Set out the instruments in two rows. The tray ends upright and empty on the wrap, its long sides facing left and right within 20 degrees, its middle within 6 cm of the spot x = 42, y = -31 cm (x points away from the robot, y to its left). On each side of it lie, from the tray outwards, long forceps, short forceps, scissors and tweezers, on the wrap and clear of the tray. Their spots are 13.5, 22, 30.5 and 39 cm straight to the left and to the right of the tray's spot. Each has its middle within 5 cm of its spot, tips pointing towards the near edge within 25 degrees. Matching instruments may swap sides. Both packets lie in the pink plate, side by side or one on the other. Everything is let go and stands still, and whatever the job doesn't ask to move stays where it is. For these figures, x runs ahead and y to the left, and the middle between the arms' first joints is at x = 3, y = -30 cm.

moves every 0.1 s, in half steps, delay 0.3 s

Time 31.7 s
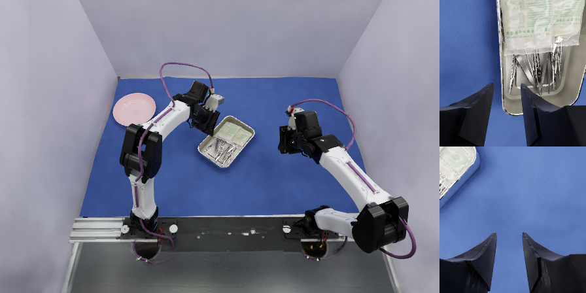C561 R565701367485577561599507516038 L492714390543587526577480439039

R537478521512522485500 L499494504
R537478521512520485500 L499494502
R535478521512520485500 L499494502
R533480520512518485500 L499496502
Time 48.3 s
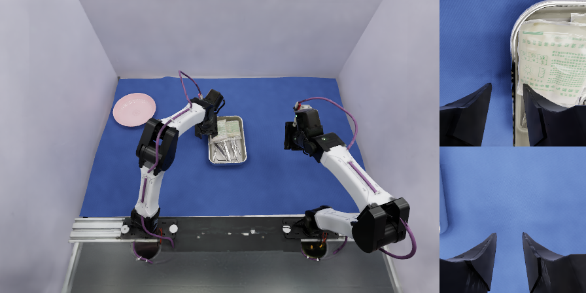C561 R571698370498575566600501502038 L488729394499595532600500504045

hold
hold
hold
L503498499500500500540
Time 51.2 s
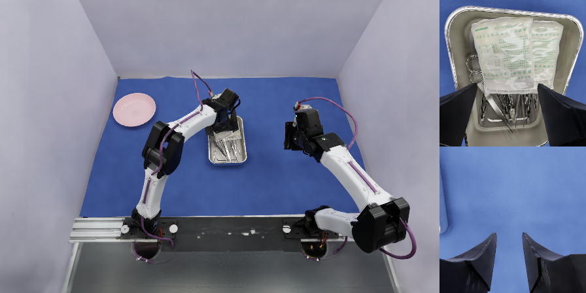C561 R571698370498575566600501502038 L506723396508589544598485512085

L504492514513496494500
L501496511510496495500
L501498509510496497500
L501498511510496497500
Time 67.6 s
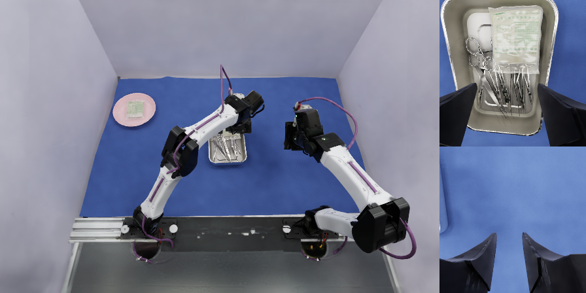C561 R571698370498575566600501502038 L514714391488587548599510507086

hold
hold
hold
hold
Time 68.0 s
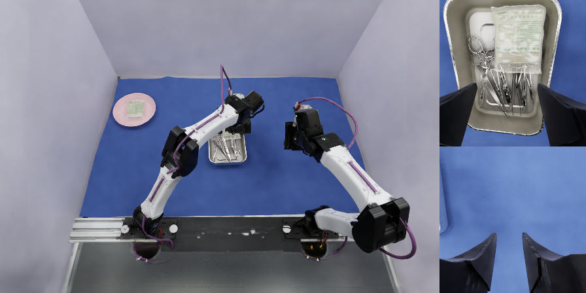C561 R571698370498575566600501502038 L514714391487587547599511507086

L518500510506500489474
L535500521510500482474
L560498534517502470482
L579500542521502463500
L590502546523504457500
L599504545523504453500
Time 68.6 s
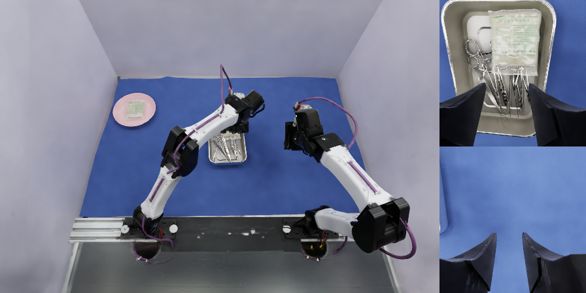C561 R571698370498575566600501502038 L517713394491586551599506508060

L591520536519506458500
L583534529517506464500
L560534516510506476500
L546542507506504483500
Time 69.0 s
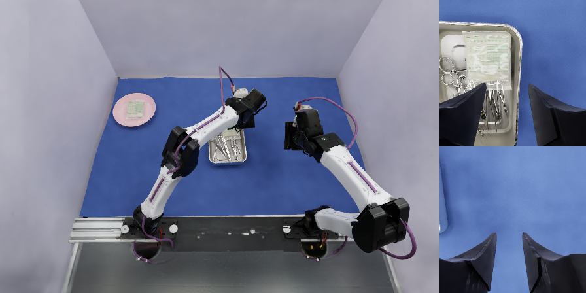C561 R571698370498575566600501502038 L527713401505580560599488508060

L535542502502504488500
L527542497501504490500
L521544495501504492500
L517542493498506493500
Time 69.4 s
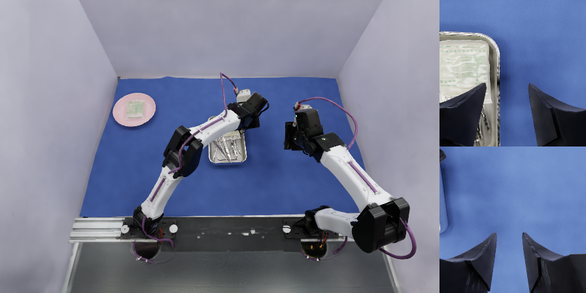C561 R571698370498575566600501502038 L532718403511576564598480507060

L516536495500506494500
L516528495500506494500
L515528494500504494500
L513530494498504495500
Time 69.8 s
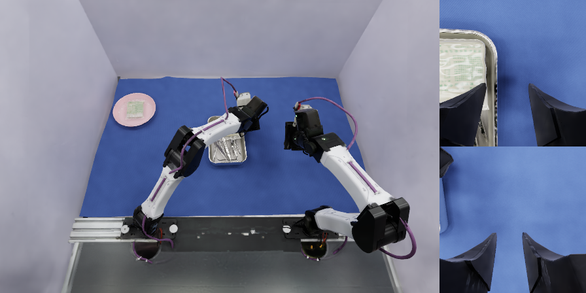C561 R571698370498575566600501502038 L533722403511576564598479507060

L513534494498504495500
L511534491497506497500
L510530491498506495500
L510522491498506495500
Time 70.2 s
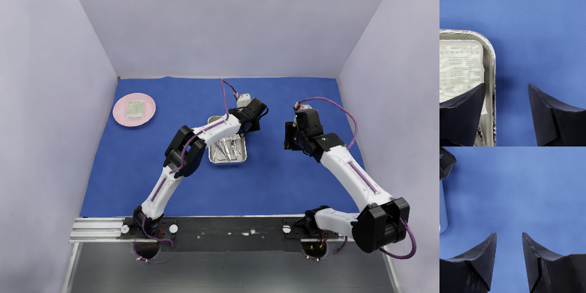C561 R571698370498575566600501502038 L533724404512575565597479507060

L511518491499504496500
L511512493499504496500
L511510493499504496500
L509510493499504496500
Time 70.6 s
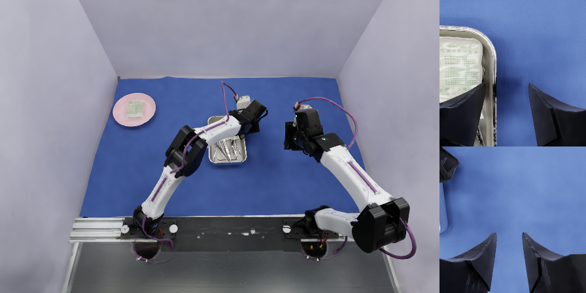C561 R571698370498575566600501502038 L533726403512576564598479507060

L508506494
L508500496
L506492500
L502492501
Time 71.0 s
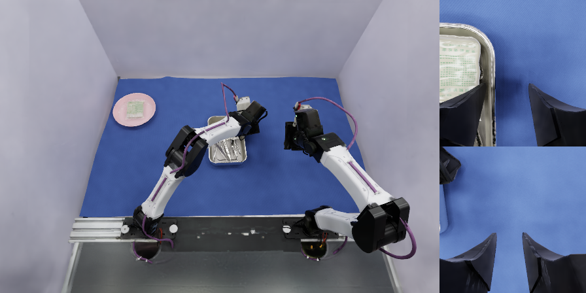C561 R571698370498575566600501502038 L534729403513576563597478506060

L500494500
L497494501
L497494501
L497494501
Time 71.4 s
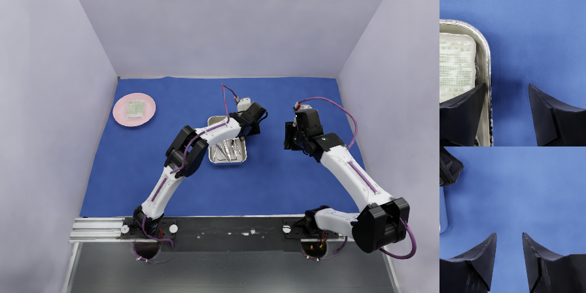C561 R571698370498575566600501502038 L535728403515576564597477505060

L497494501
L497496501
L497494501
L498496499
L498496499
L497496501
L497496501500500500526
L497494501500500500526
L496496501499500502518
L492502497
L492500497
L492500497
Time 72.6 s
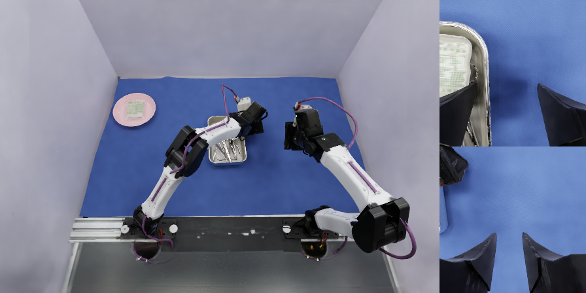C561 R571698370498575566600501502038 L535728403515575564597476505085

L493472495
L493444495
L494408498
L499374504
L472384507496504505500
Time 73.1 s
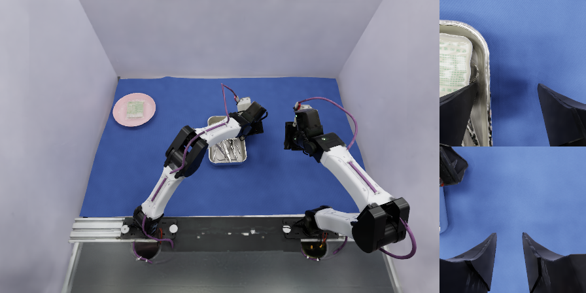C561 R571698370498575566600501502038 L534728402514577563597478506085

L443410506490508516500
L436450501487508519500
L416484503480510527500
L413498502477512530500
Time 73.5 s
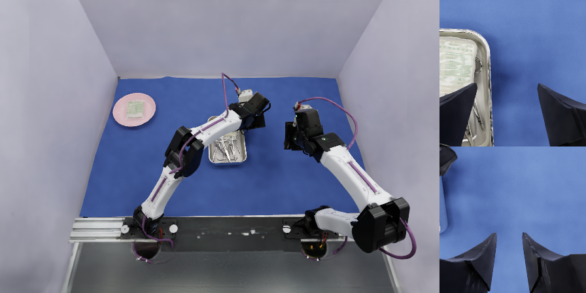C561 R571698370498575566600501502038 L533712402513577562598479505085

L430498501481512525500
L442518503481512523500
L450548498481512523500
L469562498483510518500
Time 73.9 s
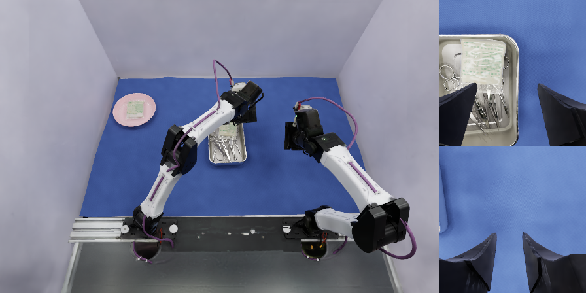C561 R571698370498575566600501502038 L521707403506583555600491504085

L485566501490508511500
L495578502491506507500
L502586505494504504500
L512576515
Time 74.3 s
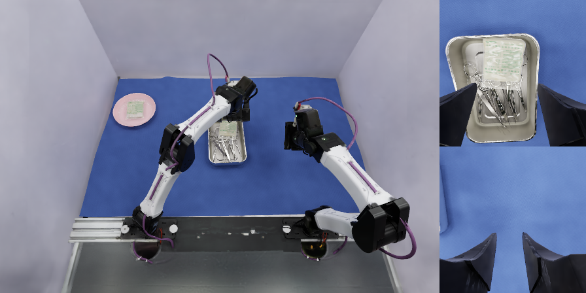C561 R571698370498575566600501502038 L515709403501586550600499501085

L515572518
L517556519
L515552518
L515546518
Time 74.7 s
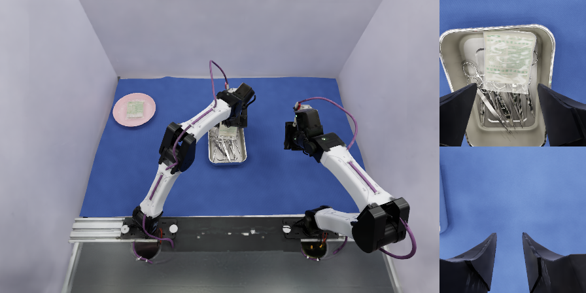C561 R571698370498575566600501502038 L513718401498588547600502500085

L514548515
L511548512
L511546512
L509548511
